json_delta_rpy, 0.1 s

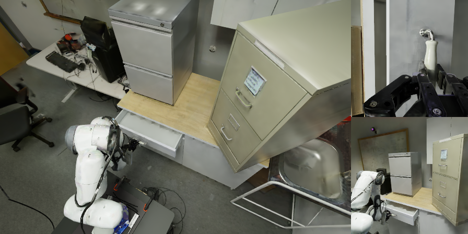R 473 192 -87, 90 -16 -41, -42 -3 -91, 12. Camera 108 -350 1098, 49 28 -82, 50 -87 0

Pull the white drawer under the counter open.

{"arm": {"position": {"x": 0.3, "y": 0.6, "z": 0.1}, "grip": 0.46}}
